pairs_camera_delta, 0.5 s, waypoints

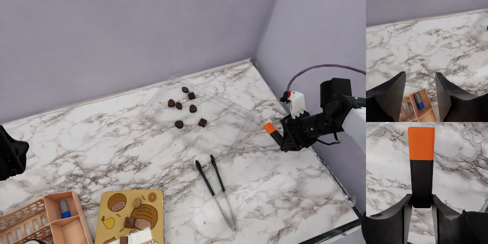R 320 65 723, -39 21 90, 82 -37 44, 27. L -350 48 474, -14 -54 83, 99 -13 8, 46. Camera 765, 0 -53 -85

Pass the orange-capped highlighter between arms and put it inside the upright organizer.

R: position x=-164 y=+34 z=-75 rotation rx=+2.5 ry=-37.0 rz=-11.0 grip=-14 | L: position x=+96 y=+13 z=+7 rotation rx=-16.1 ry=+15.2 rz=-10.5
